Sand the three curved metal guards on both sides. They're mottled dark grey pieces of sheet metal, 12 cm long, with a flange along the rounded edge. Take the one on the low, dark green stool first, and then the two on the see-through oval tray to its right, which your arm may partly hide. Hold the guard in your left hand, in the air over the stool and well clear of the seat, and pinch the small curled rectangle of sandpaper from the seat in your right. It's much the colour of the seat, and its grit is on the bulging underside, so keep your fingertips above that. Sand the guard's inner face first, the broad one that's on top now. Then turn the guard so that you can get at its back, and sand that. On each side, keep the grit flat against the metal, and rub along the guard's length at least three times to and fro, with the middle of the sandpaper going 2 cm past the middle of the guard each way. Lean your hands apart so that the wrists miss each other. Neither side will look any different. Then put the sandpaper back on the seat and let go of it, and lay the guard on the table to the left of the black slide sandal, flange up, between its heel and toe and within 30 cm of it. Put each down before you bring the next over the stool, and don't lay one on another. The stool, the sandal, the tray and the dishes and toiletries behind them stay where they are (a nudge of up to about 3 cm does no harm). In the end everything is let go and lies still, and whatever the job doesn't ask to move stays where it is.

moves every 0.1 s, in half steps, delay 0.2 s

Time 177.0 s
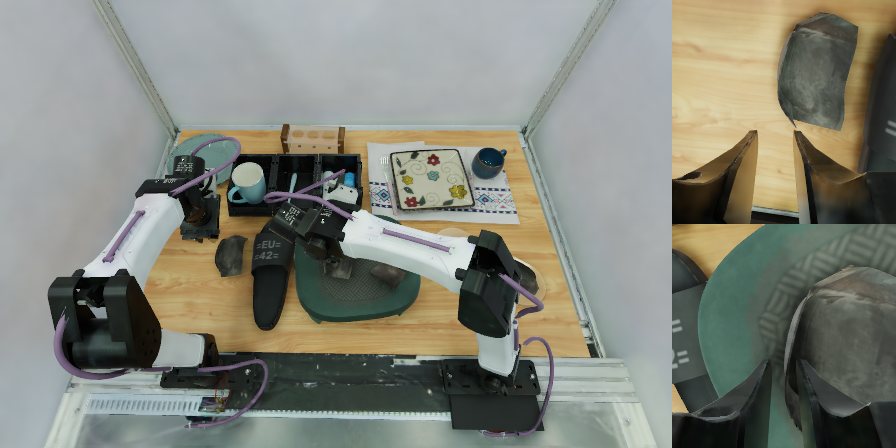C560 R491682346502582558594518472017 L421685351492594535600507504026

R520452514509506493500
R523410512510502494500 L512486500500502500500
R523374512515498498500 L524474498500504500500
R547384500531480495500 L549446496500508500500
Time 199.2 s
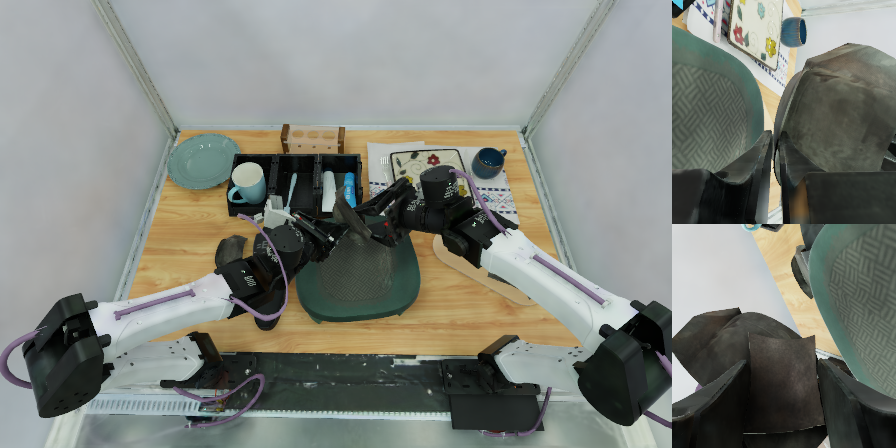C560 R507657351429551548532585457045 L502662343550525583535407506006

R495502481501496505490 L488486521
R508512458502494508490 L469486544
R520522440502492508490 L456486562
R528526428502492508490 L449486570
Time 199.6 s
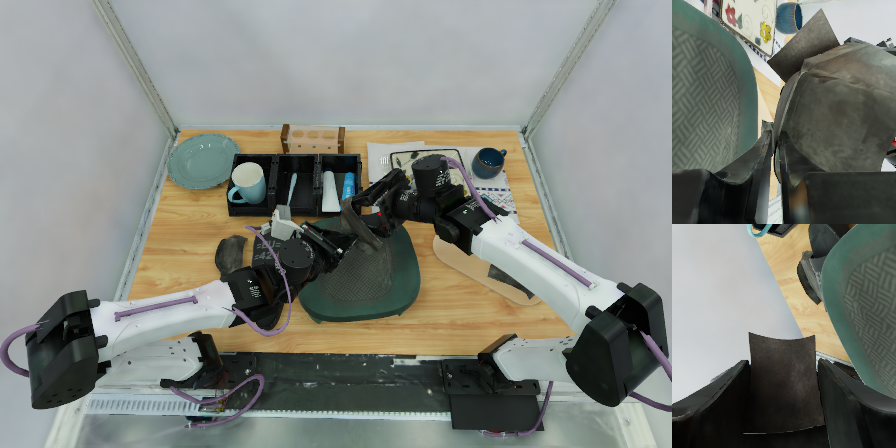C560 R505657354429552548533584457045 L505662339550524583534406506006

R519504448504492509490 L472484539505508499494
R506492466502492508490 L492482518505508499494
R488476497501494505490 L517480482508506498494
R475466518 L536480459508504498494
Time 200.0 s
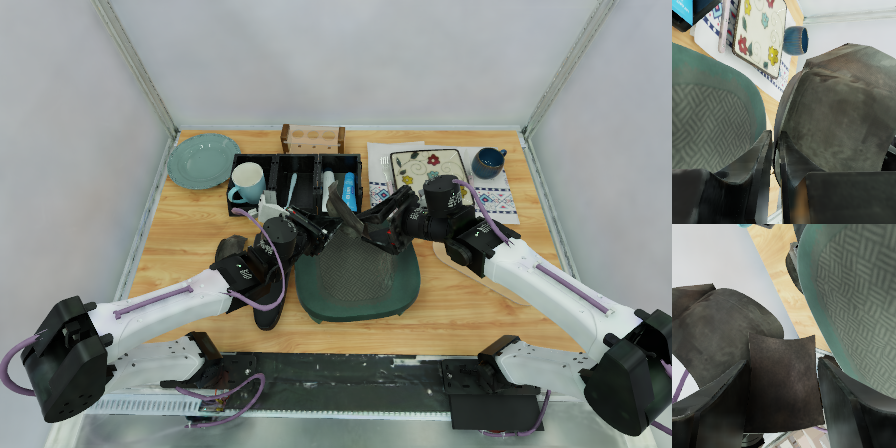C560 R509660347429551548532585458045 L498663349548526584534406510006

R464460537 L549480441508504498494
R456456551502498504490 L555480430506502497494
R465472535 L536480454503500495494
R477490515 L515482483503494495494
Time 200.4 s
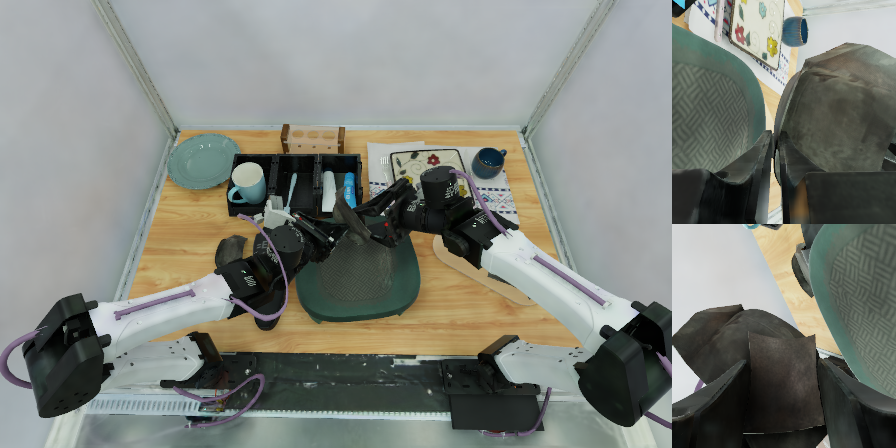C560 R507657350429551548532585458045 L502662343550525583536407507006

R496504484501496505490 L488484521
R509510461503494506490 L471484545
R520520442502494508490 L458486563
R528524428502492508490 L452484569
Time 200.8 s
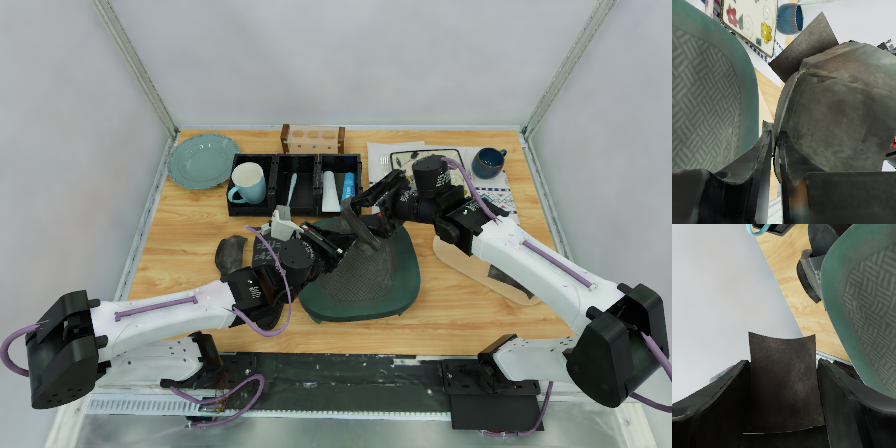C560 R505657353429552548533584457045 L505662339550524583535406506006

R517504447504492509490 L474482540505508499494
R505494468502492508490 L494480515506510497494
R487476499501494505490 L520478482506508497494
R474466520 L539478458508506498494
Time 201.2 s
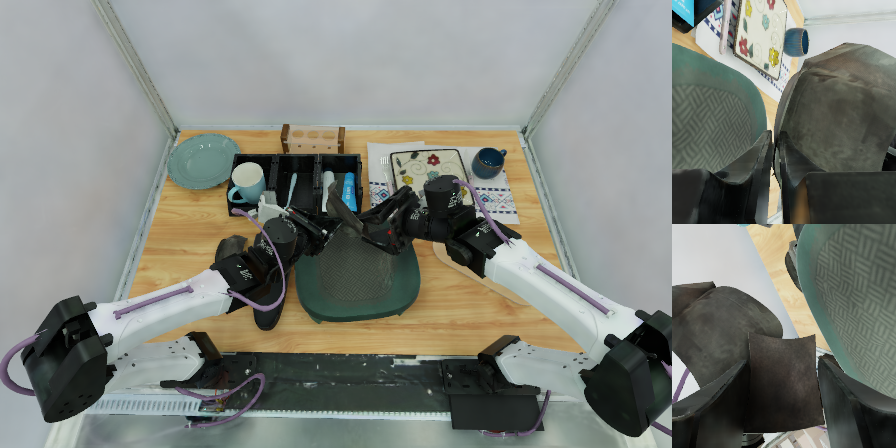C560 R509660346428551548532585458045 L497663349547526584534406510006

R463458539501496503490 L549478441508504498494
R455456552 L557478431506504497494
R466476533502498504490 L533480459505498496494
R477494515 L513482487503494495494
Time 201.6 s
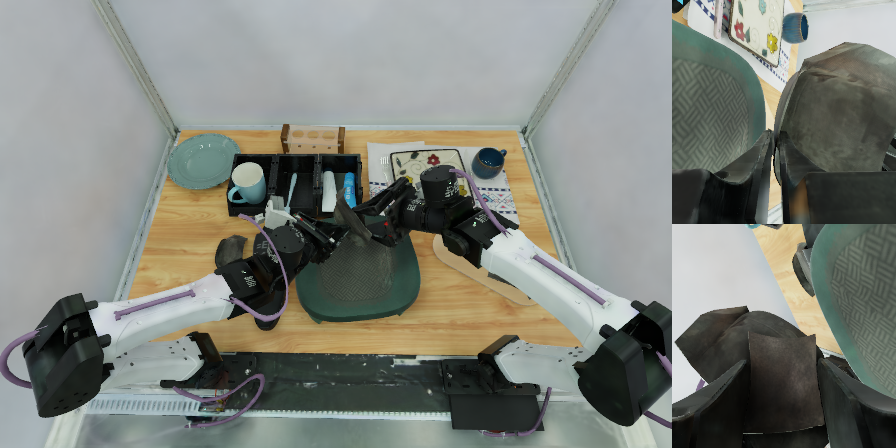C560 R507657350429551548532585458045 L503662343550525583536407506006

R498506480501496505490 L489484519
R509514461503494506490 L473484542
R520524442503494506490 L460484560
R528524428502492508490 L453484567
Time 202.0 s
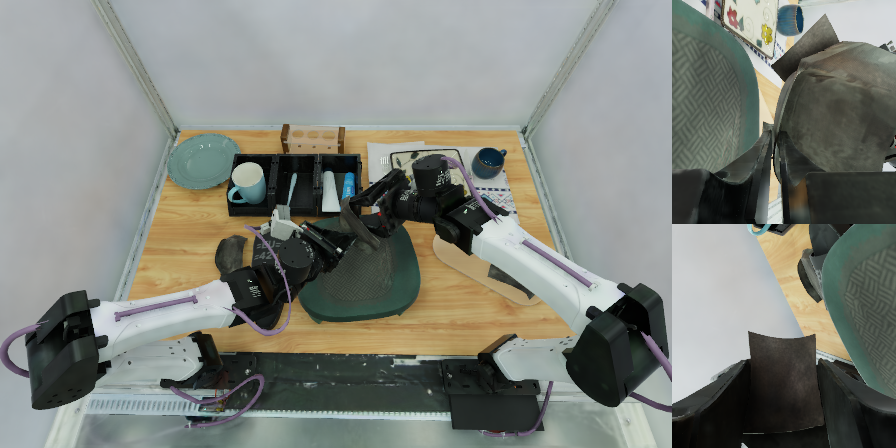C560 R505656354429552548533584457045 L505662339550524584535406506006

R520504454505496508490 L476482537505506499494
R512490479506498506490 L498480511506510497494
R524498503523494493490 L497480498505510503494
R544512517540490480490 L487480499504512509494
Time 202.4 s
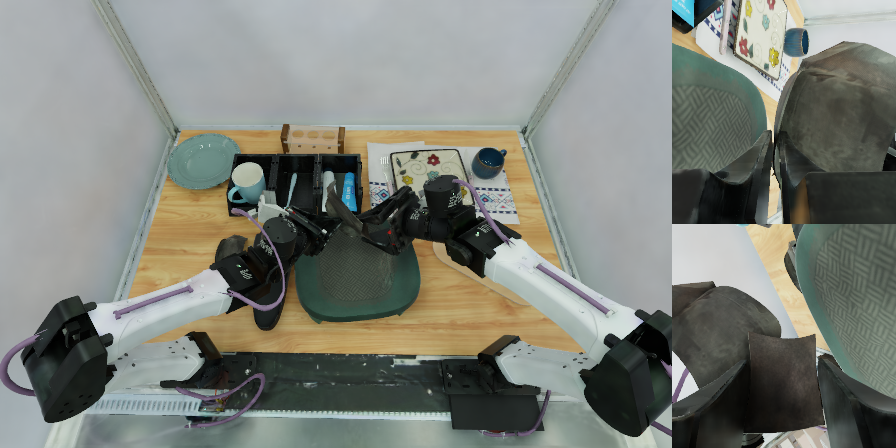C560 R509660346429551548532585457045 L497663349547526584534407510006

R550518509559482467490 L461482503498516522494
R551522500573476459490 L441480505495522532494
R537520485582472456490 L426474503492530544494
R532518482586470453490 L422474498488536551494
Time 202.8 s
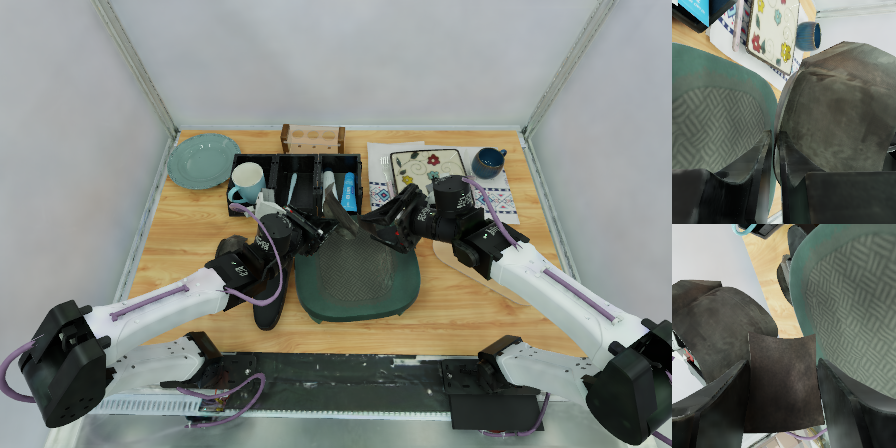C560 R514661347431550552541587472045 L494665349548532582540409511006

R525516478589470452490 L417486491484542558494
R519512476590468451490 L413502481479546562494
R515512474591470452490 L411514478477548566494
R514510473591472452490 L409524477475550566494
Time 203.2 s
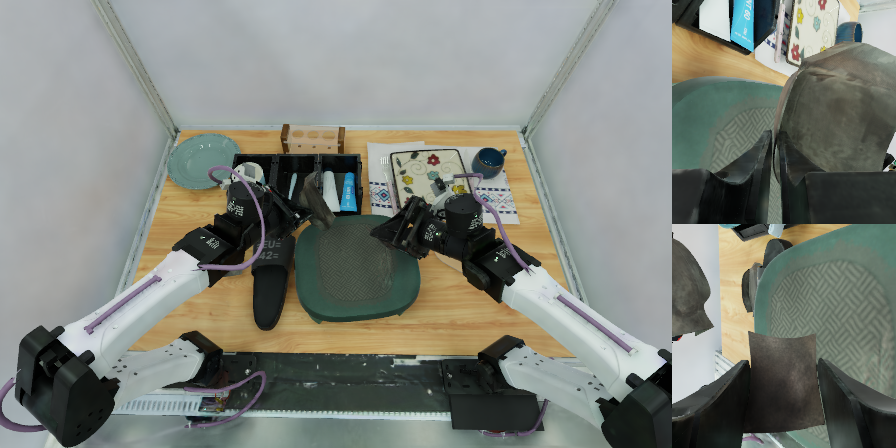C560 R519664343433545559558581504045 L482661354546544577557419512006

R514512473591472452490 L408528475473550565494
R514510473591474452490 L405524476473550565494
R514516476591476452490 L402522477476548565494
R513522475590476454490 L401520479476548565494
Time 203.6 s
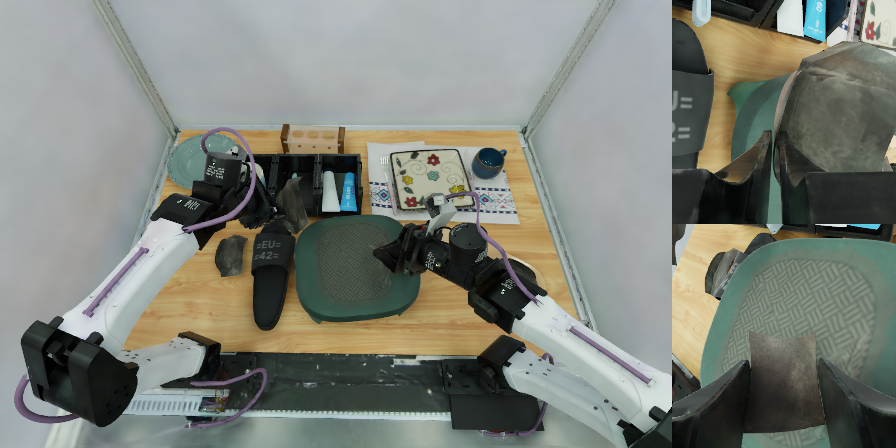C560 R520666335431535563570553548045 L465663355539569561583445509006

R512536479580480459490 L396522480476546565494
R513544487570484465490 L391522484476544565494
R508544498551492477490 L396518487478540561494
R506538506535498488490 L403516487481536556494
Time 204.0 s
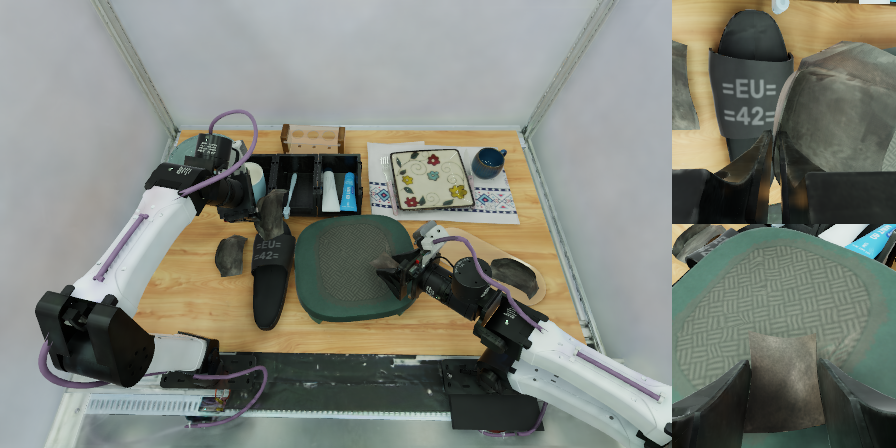C560 R521672329427526564568515572045 L452667355526585545596471498006

R501520510524500498490 L423508489485530545494
R499508509517502503490 L438500491489524535494
R497500505511500504490 L457492493493516524494
R498494503509500505490 L473486495496512514494
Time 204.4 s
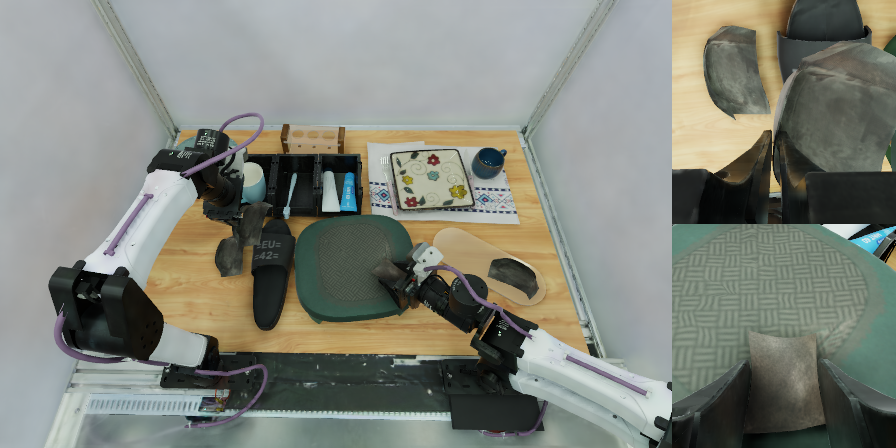C560 R522679328428523565567498575045 L441672354512593534599492486006

R500496500507500504490 L481484496499508509494
R500502500505500503490 L486484496500504504494
L488484497
R501504498 L489484498
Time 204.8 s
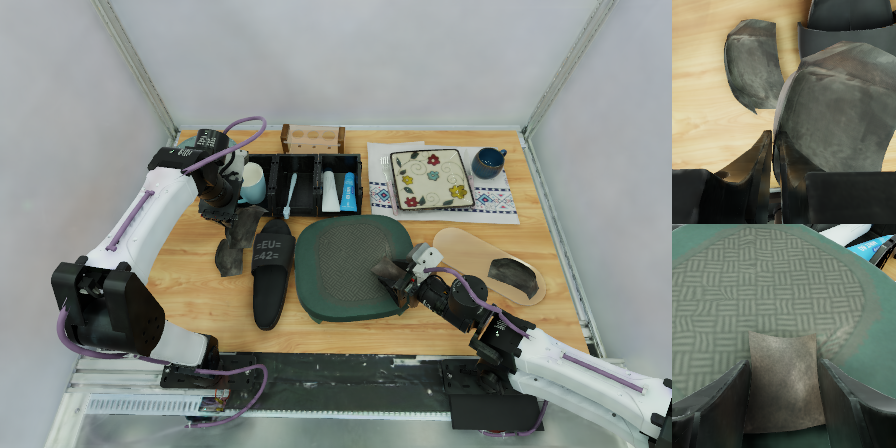C560 R522678329428520566567496574045 L437673354507595531598500479006

L492484498
L497490498
L498496496
hold
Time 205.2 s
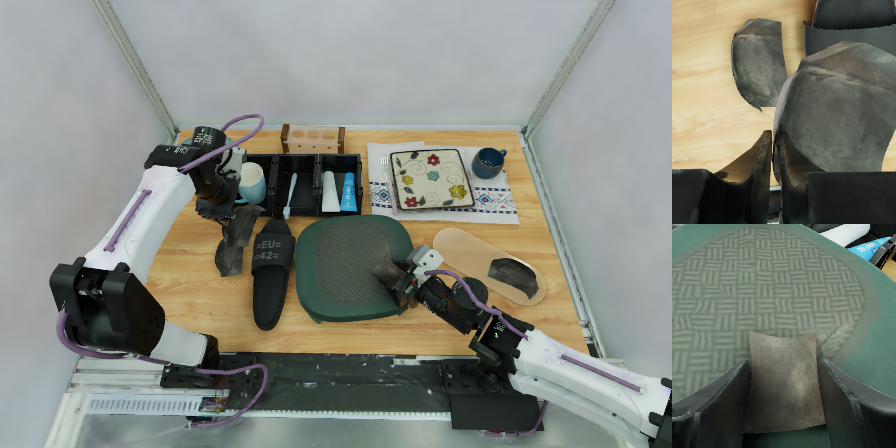C560 R522679329428519566567496574045 L436671354506595531598501479006

hold
hold
hold
hold
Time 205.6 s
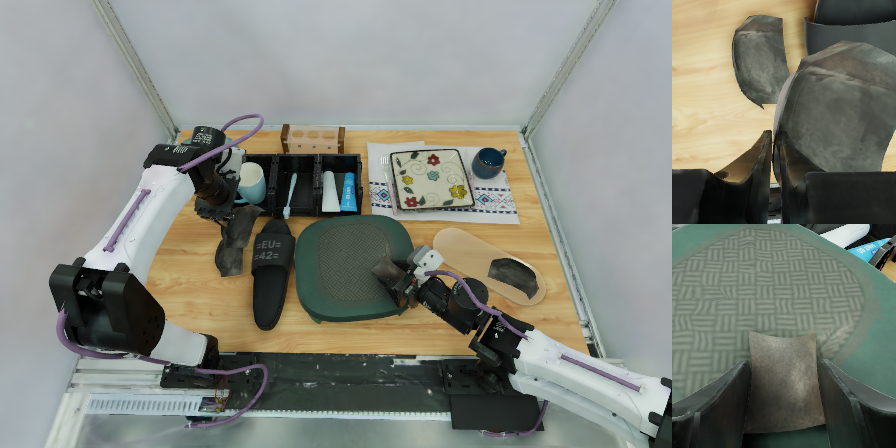C560 R522679329428519566567496574045 L436671354506595530598501479006

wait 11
R500502500500500500520
R500502500500500500520
R500502500500500500519 L475502504502496501494
L450504505501490503494
R500478500499500497500 L404510508501480505494
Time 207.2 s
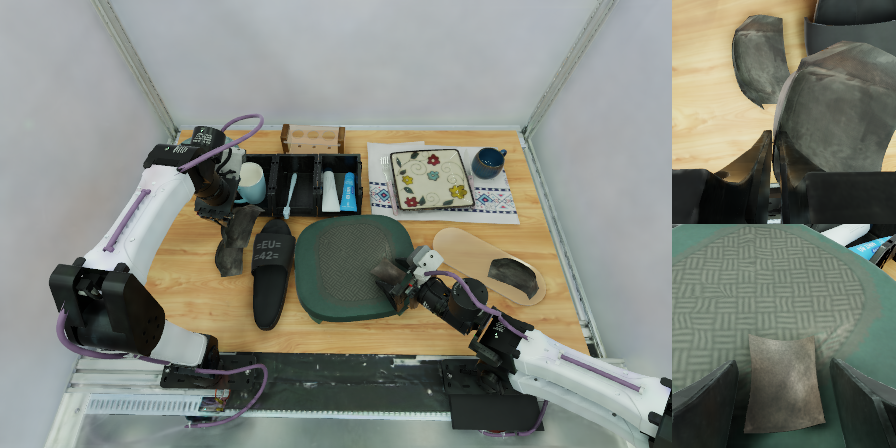C560 R522679329428519566567496574063 L435671354506595530598501479006

R500460500496498495500 L374518509500476507494
R512424503491498488500 L355524509502474508494
R524390507488496481500 L349532511499474509494
R573394518481494470500 L361560511498478508494
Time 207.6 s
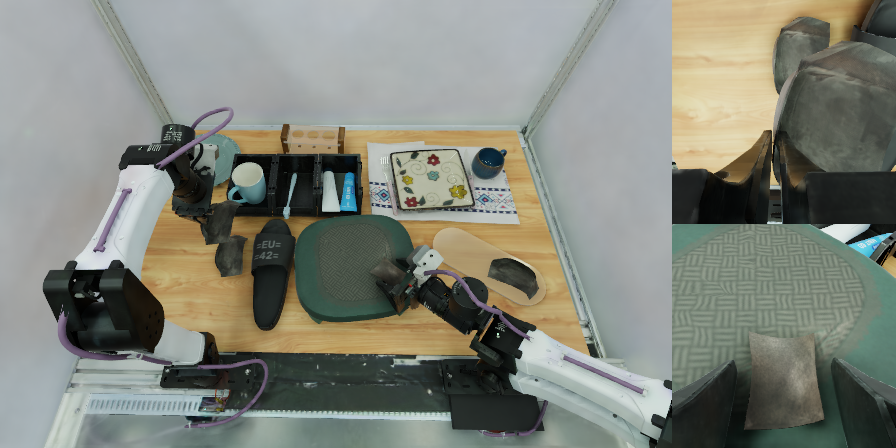C560 R522679328428521566567495574064 L423670355501595532600503490006

R621428520472492458500 L372588515496482507494
R655486513463488448463 L413630514494490506494
R655522494459476448463 L448658513494496503494
R641540481454464452474 L485658514
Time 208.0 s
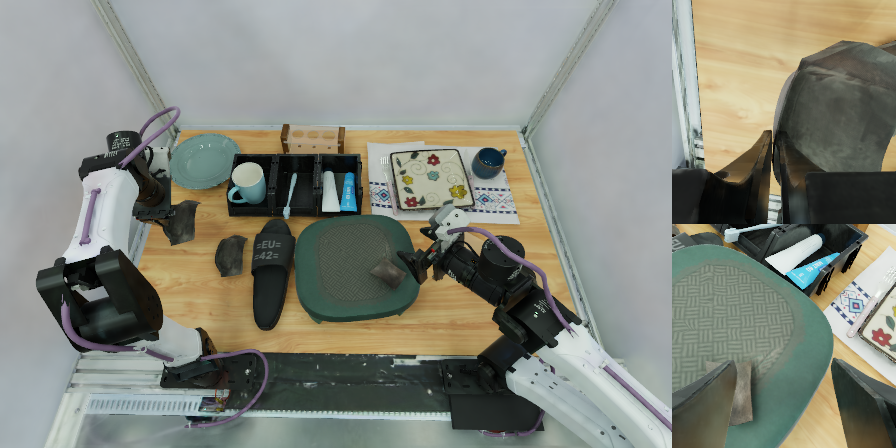C560 R536658337436530571572490569059 L397676355489594534599507511006

R633532479456460460500 L498644520
R627514482462458466500 L501612522505504503494
R624500487470460468500 L501590522507504504494
R626496491474462469500 L503568518505504503494
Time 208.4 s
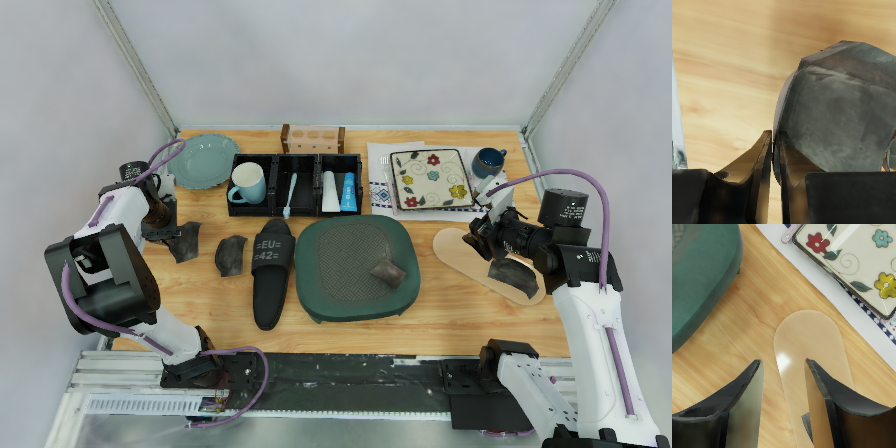C560 R564663342450558564572487568027 L394696354489595529599508513006

R632494497477466468500 L505556515
R633522500475472464500 L508546507
R632552501472476460500 L511542502
R597598493474480461500 L512536495494504499514
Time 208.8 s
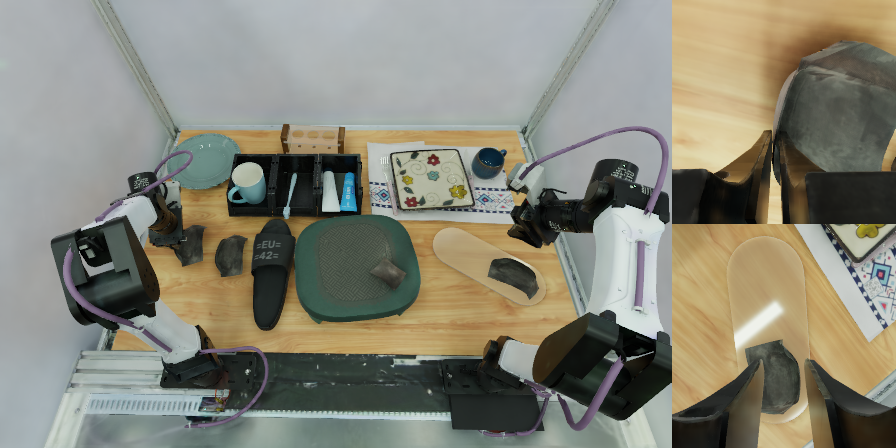C560 R591666346457578546560487579027 L392705357487593533599509513006

R572628492477486463500 L513532494494504499508
R543634490486490469500 L512528491492504498520
R528634496489494475500 L514526488492504498510
R520600509498496480500 L517512487490504497509
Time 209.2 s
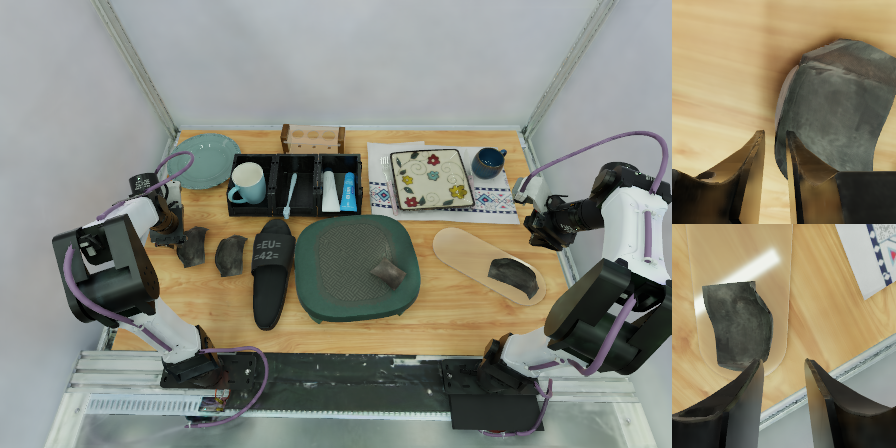C560 R605679345467589532552488585027 L392706358487593535599509513016

R516572516502496485500 L517498487490504497500
R512536514503498490500 L520466486490504497500
R507514511 L521432489492504498500
R501504505 L521398496
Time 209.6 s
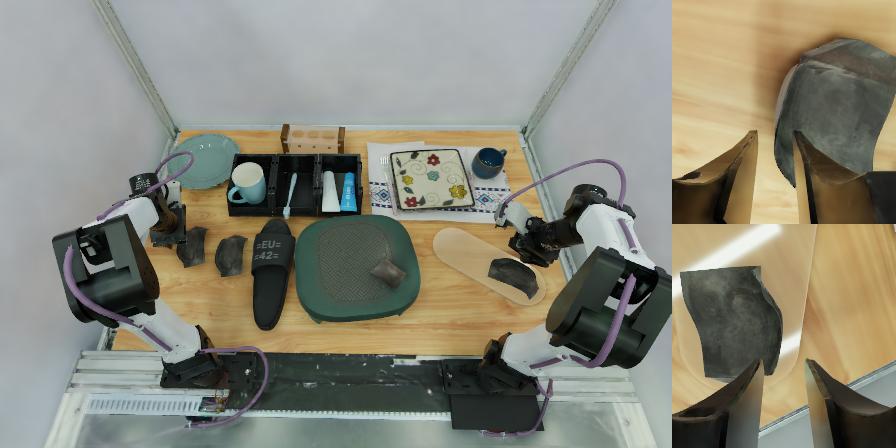C560 R608698343477594526548488587027 L392706357487593534599509513026

R497504498 L521384496
R493504496 L522408487492502498500
R492504493497500505500 L523440477487500495500
R492504493497500505500 L524478472484500495500
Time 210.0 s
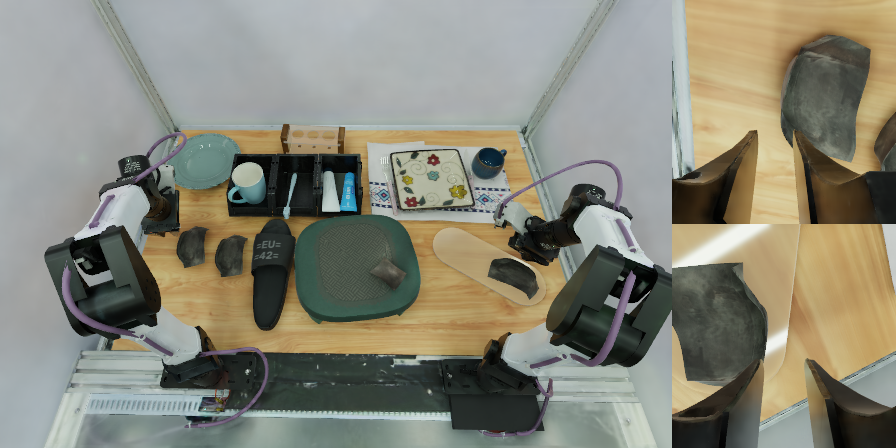C560 R610699345480594528547484587027 L393690360486592537599510512026

R492502493 L521498473484500495500
R492502493 L517504482489500496500
R492502493 L513502489492500498500
R493502496 L512500495
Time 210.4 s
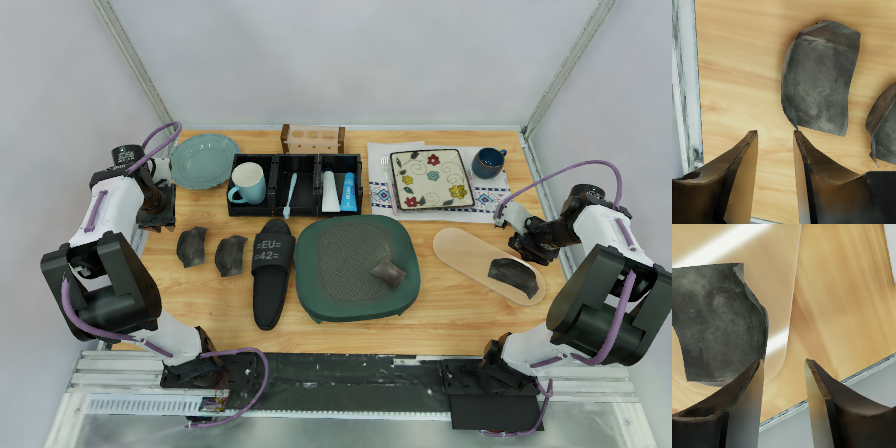C560 R610699345480594528547484587027 L394685358487593534599509511026

R493502496 L511500497
R495500497 L508500498
R496500500 L505502499
hold
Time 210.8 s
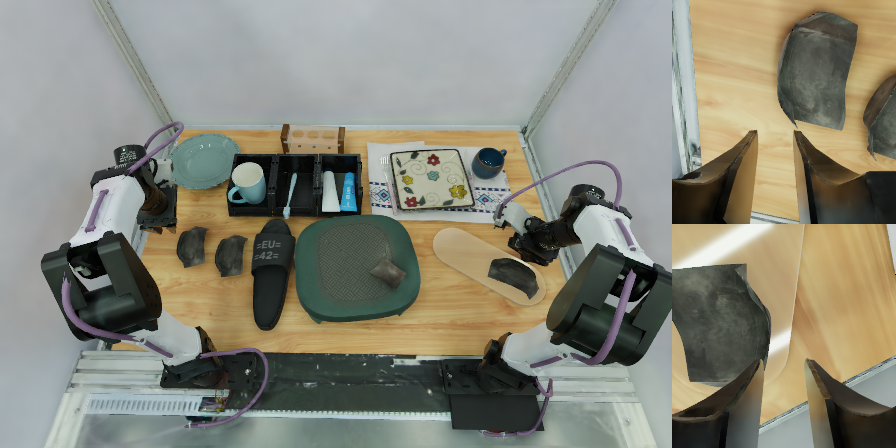C560 R610700345479594527547485587027 L395685357488594532599509511026

hold
hold
hold
hold
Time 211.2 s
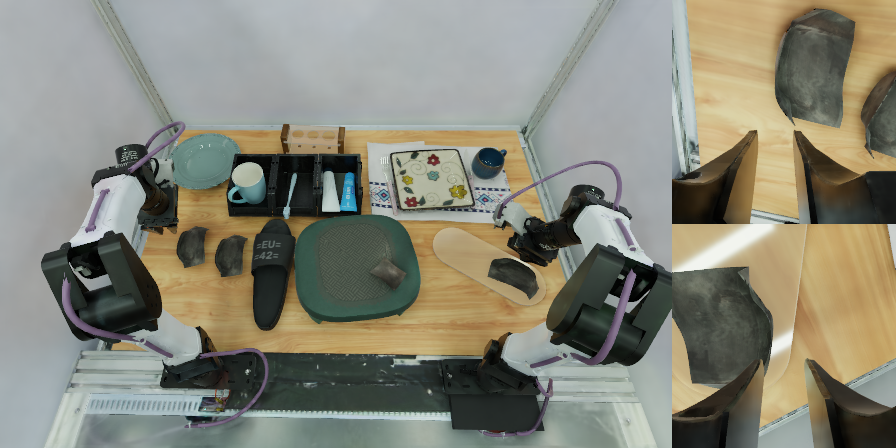C560 R609700345478594527547486587027 L396685357488594532599509511026

R503506499500502500500
R503512499500504500500
R504524498500506500500
R508532498501510498500
R511538504502508497500
R513538510504508498500
R515534514505506496500
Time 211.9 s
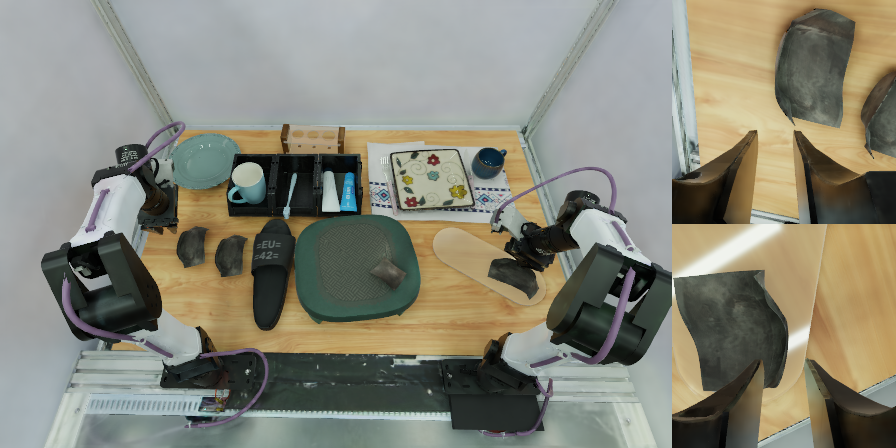C560 R608704342477594525548489587027 L396685357488594532599509511026

R516530516506506494500
R514522515506504494500
R514518515506504494500
R512512514505504496500
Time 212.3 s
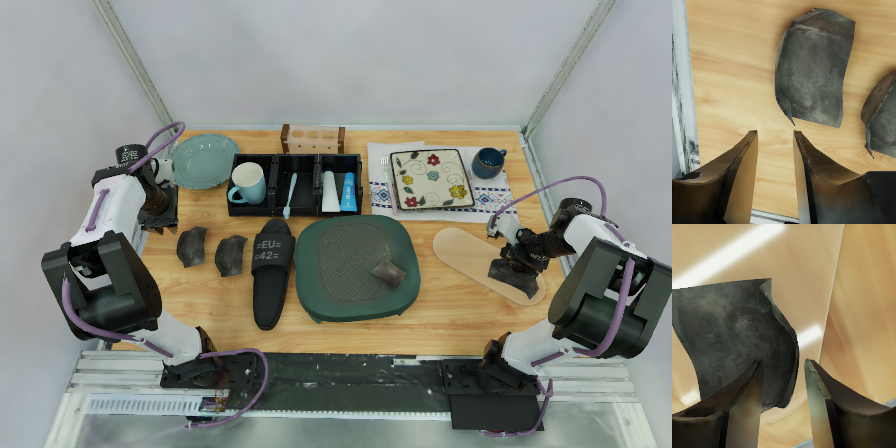C560 R608709342477594525549489586027 L396685357488594531599509511026

R512510512505504496500
R512506512505504496500
R511502509502504497500
R511500509
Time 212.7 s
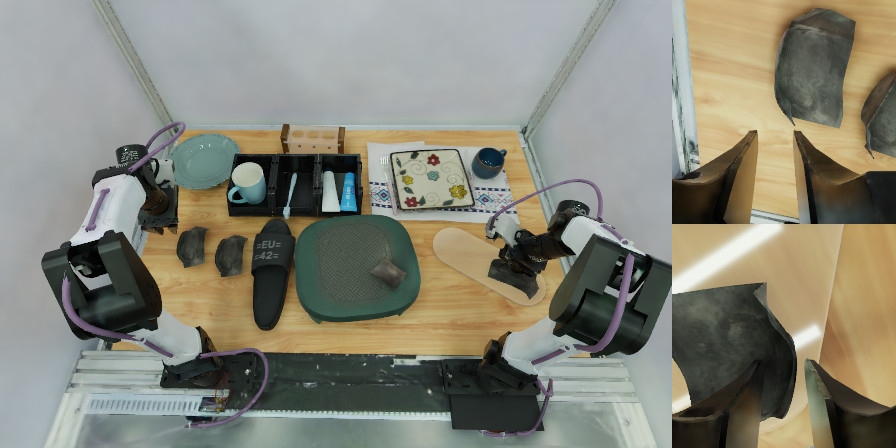C560 R608711343477594526549488586027 L396685357488594531599509511026

R511500509
R511500509
R509500508
R509498508
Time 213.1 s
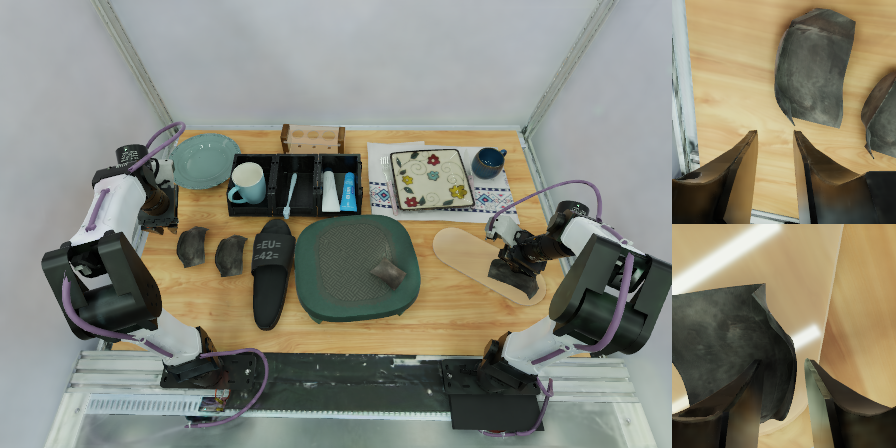C560 R608712343477594526550488586027 L396685357488594531599509511026

R509498505
R507498504
R506498501
R504498500
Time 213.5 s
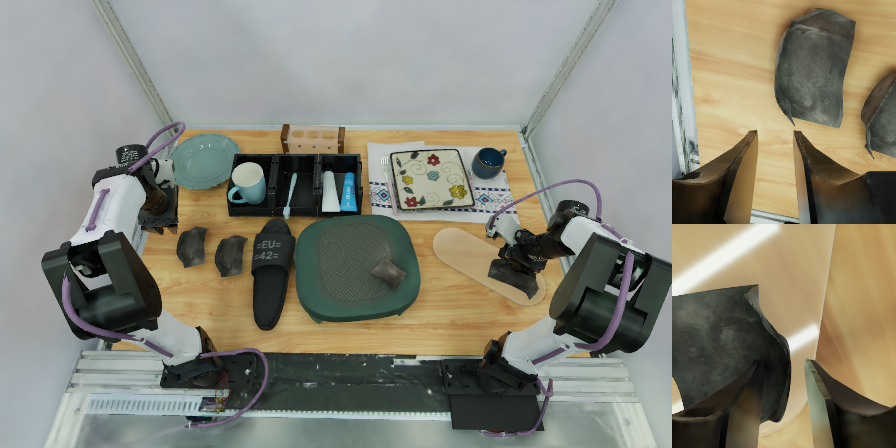C560 R609712344478594527551487585027 L396685357488594531599509511026

R504498500
R504498500
R503498499
hold
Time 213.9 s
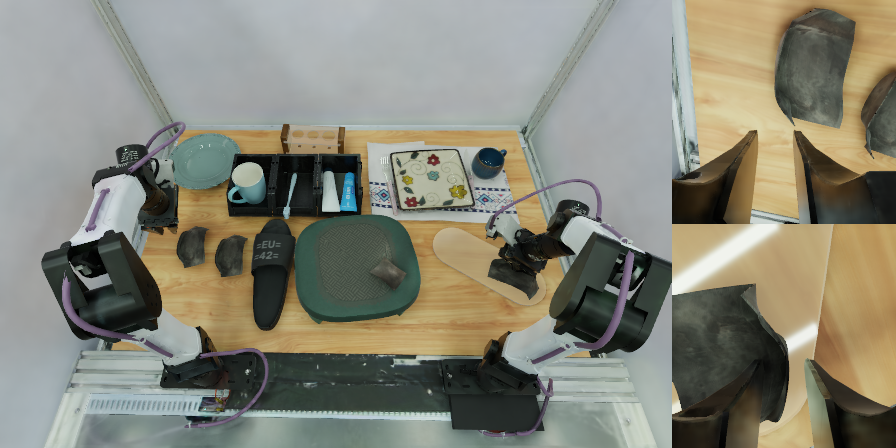C560 R609712344478594527551487585027 L396685357488594531599509511026

hold
hold
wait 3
R501496503503500499487
R500496504503500499487
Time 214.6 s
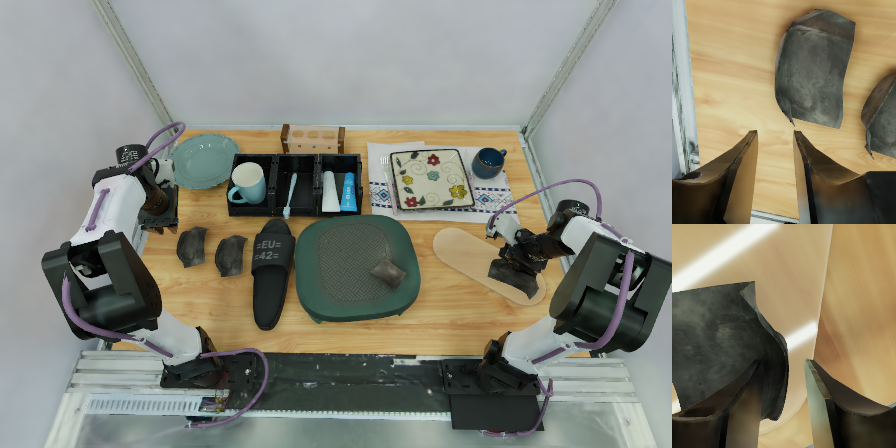C560 R609712344479594527551487585027 L396685357488594531599509511026

R500496504503500499483
R500494504503500499492
R500494504503500499489
R500496504502500501495
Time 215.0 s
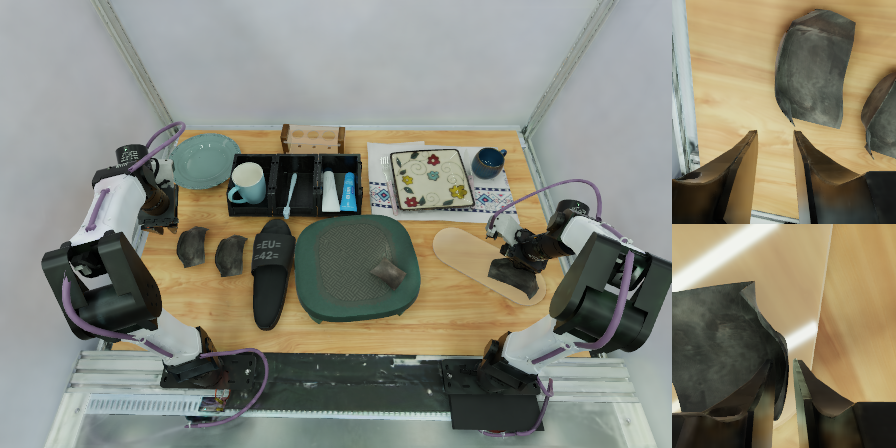C560 R609712344479594527551487585009 L396685357488594531599509511026

R500476504502498501495
R500456504503494499500
R499416502502490501496
R497384498502486501496
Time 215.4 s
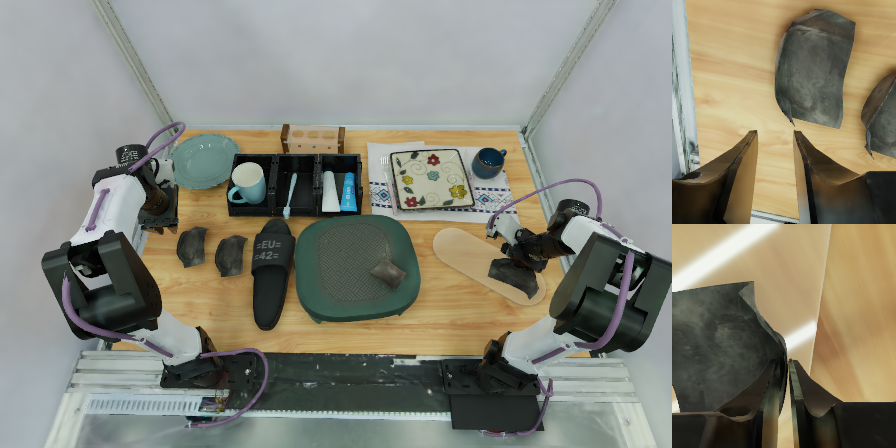C560 R610711344479594527551487585005 L396685357488594531599509511026

R490348494499480502496
R479332485498476503496
R440338476491470507496
R404352466490464508496
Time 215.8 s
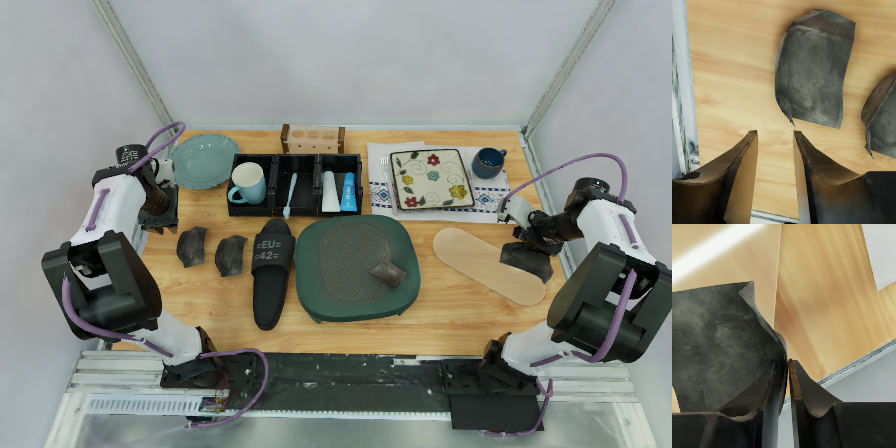C560 R612693348481594530546482587005 L396685357488594531599509511026

R352398463487460511496
R321434464485460510496
R309472466485464510496
R314488473487474506496
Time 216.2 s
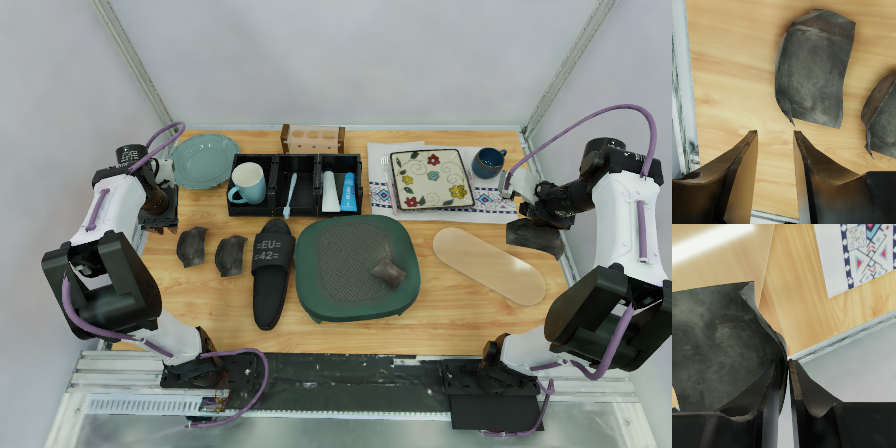C560 R600670350477593528530479593005 L396685357488594531599509511026

R324496484492480505496
R329502490495484501496
R333502499497486501496
R335502507500486500496
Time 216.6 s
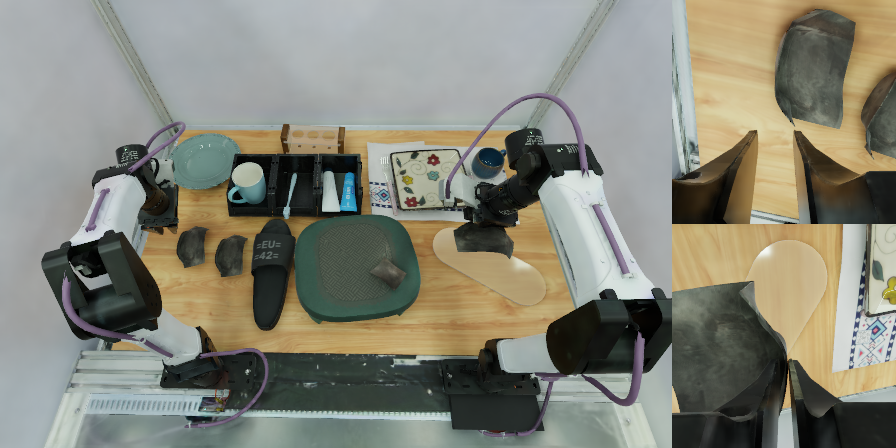C560 R572667346470594517510485598005 L396685357488594531599509511026

R332502517500486500496
R331502523502486501496
R327502521503486502496
R326502520503484502496
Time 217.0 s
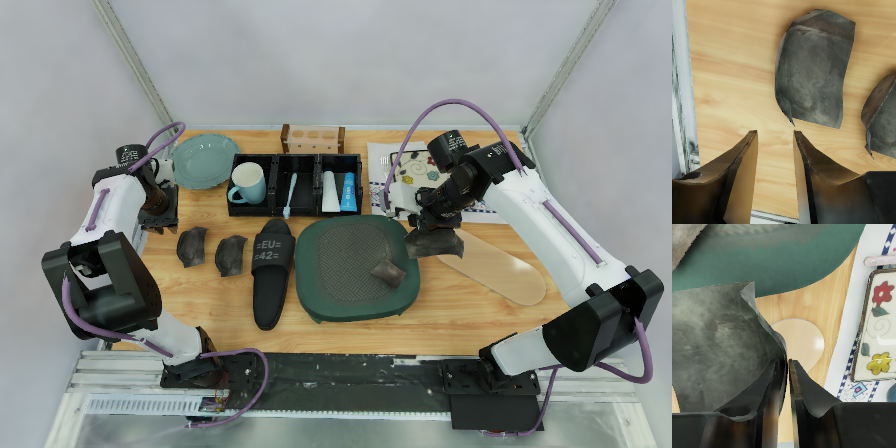C560 R545667343468594510495487599005 L396685357488594531599509511026

R325506517503482502496
R325512517503480502496
R351536512502480501496
R377554508501482498496
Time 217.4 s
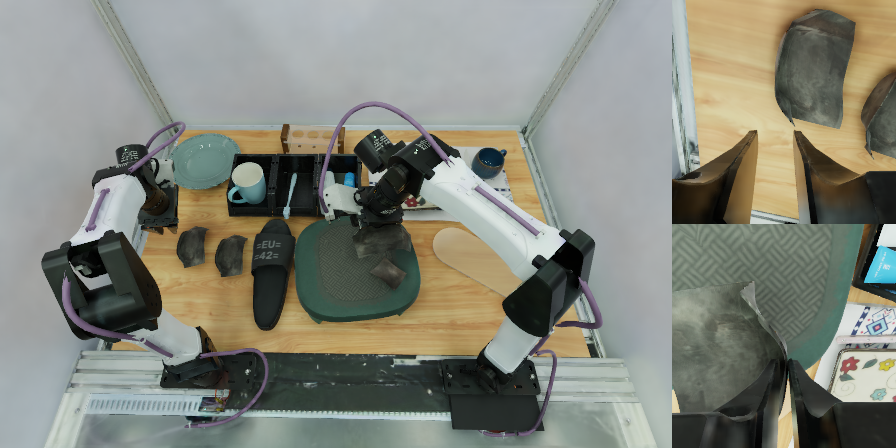C560 R513668346467594506481487597005 L396685357488594531599509511026

R427566506501486498496
R455566508502490501496
R476550509505494503496
R487548506503494502496
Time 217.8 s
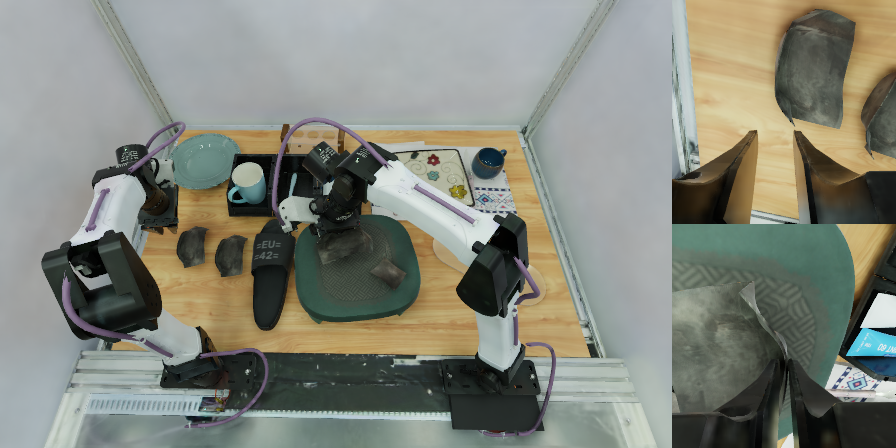C560 R496676346467595502471488595005 L396685357488594531599509511026

R490536506503494502496
R490526506505494503496
R491518504505494503514
R492514502503496502510
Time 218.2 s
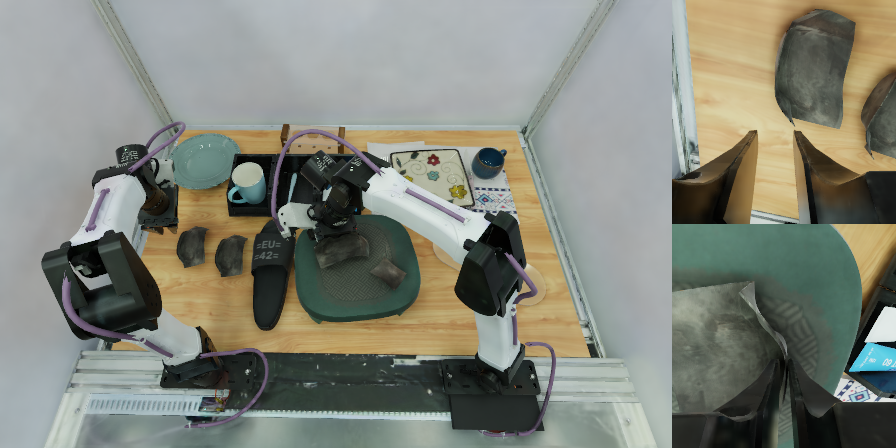C560 R495682346467594502471488595005 L396685357488594531599509511026

R495506501503496502521 L514488499500506500500
R496502500502496501511 L530478497500512500500
R497480498502496501509 L560454493501522498500
R497458498 L583430489501532498500
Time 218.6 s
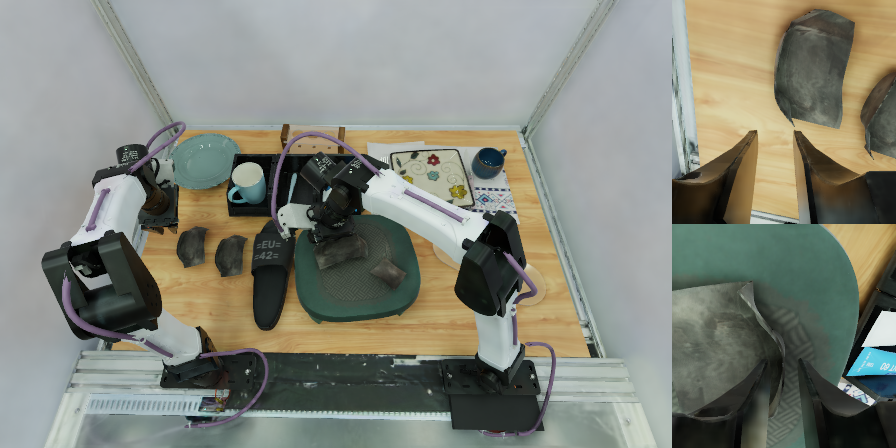C560 R494683347466594502471487595022 L396685357488594531599509510026

R501416494501500505500 L608404483503542499500
R509388489502502508500 L627390478503548499500
R534412469502518524500 L644402469499554497500
R558440453499532541500 L651420461495558497500
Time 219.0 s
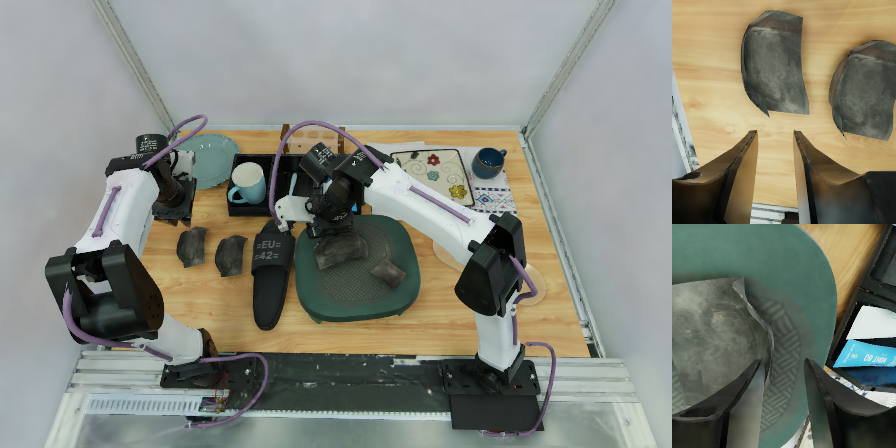C560 R493674348463593505471483594027 L409677359493594534599510494026

R572470441500544556500 L654450456492560498500
R559466456507552574500 L655466455492560498500
R534468474516554584537 L655480457492562498500
R523478481515554585537 L656488464495562497500
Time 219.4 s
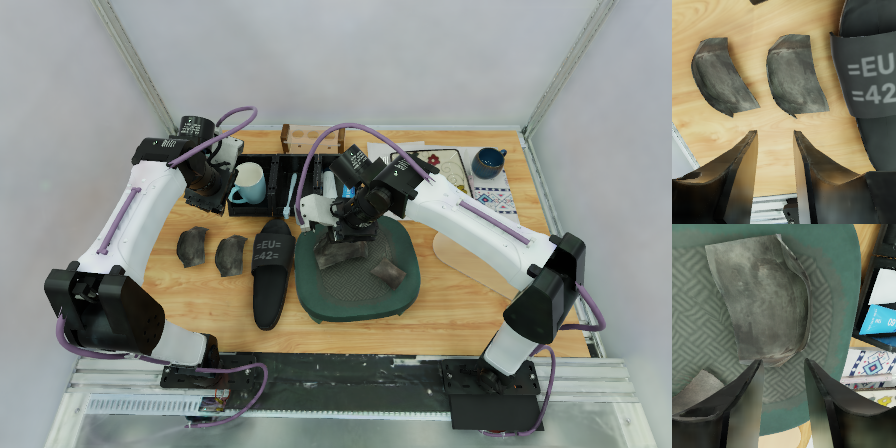C560 R502668340457590508483483597027 L431665358503593537594510467026

R519480483515554585526 L656496472497562498500
R523474485516554586500 L656508476494562499500
R527478486516556586500 L657516479494562499500
R535482488517558585500 L659518483497562498500
